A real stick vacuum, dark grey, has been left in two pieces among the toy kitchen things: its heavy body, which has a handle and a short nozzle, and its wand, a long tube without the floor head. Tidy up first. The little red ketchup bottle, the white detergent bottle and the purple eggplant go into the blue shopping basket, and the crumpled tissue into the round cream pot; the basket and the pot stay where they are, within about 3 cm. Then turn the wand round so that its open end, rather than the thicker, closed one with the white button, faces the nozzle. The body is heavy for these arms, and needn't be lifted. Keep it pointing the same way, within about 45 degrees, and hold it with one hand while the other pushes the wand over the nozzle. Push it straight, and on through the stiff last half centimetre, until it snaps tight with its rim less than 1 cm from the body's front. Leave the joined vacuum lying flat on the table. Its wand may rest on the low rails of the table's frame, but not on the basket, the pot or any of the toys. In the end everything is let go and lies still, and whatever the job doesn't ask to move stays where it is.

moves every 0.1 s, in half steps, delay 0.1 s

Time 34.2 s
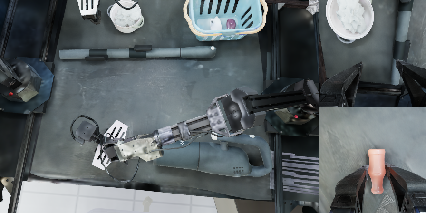C575 R452725277459588522546499589027 L451690377512599500507499400056

hold
R502500504
hold
hold
R504486502
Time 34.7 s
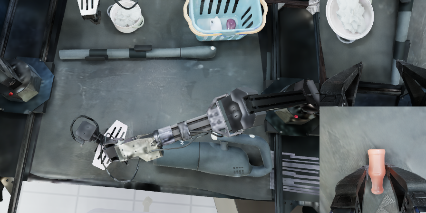C575 R452725277458588522546499589027 L451690377512599500507499400056

R504474504500502498490
R504436506498506500490
R505400508498508502490
R514360525495514508490
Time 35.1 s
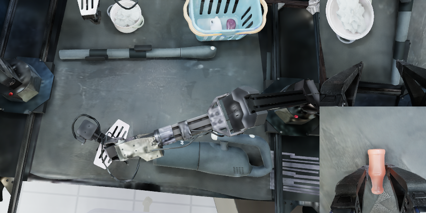C575 R455721279463590524549497587027 L451690377512599500507499400056

R525338538493518511490
R554366570493524509490
R576400592492528507490
R591434605492528507490
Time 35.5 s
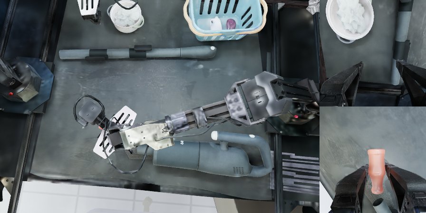C575 R462701286463589525558501582027 L451690377512599500507499400056

R595450611492526507490
R597462611492526507490
R599466611492528505490
R599470607492526505490
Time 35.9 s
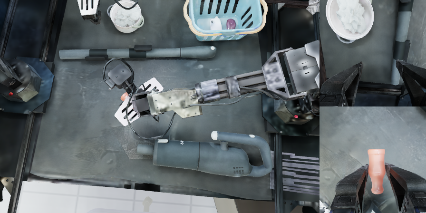C575 R482693309466590528572506569027 L451690377512599500507499400056

R599472607492526505490
R599474609492528505490
R599476607492528505490
R599478607492528503490
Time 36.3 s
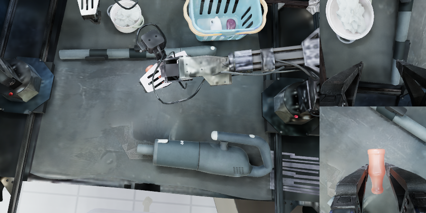C575 R501688329469590529583511555027 L451690377512599500507499400056

R599480607492526503490
R599482607492526503490
R597484609492526503490
R597488609492528503490
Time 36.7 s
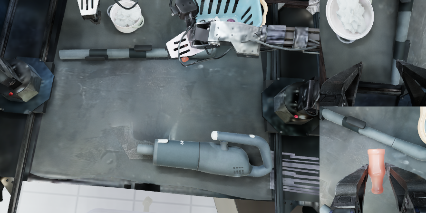C575 R519683348472591530591515540027 L451690377512599500507499400056

R595490609490528503490
R595494611490526503490
R593498613490526501490
R591506613490528501490
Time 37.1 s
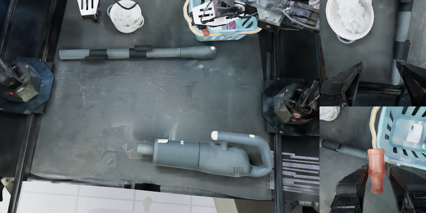C575 R537681369475592530596518523027 L451690377512599500507499400056

R589510615490528503490
R560550598492522503490
R532586578494518502490
R495618541496508500490
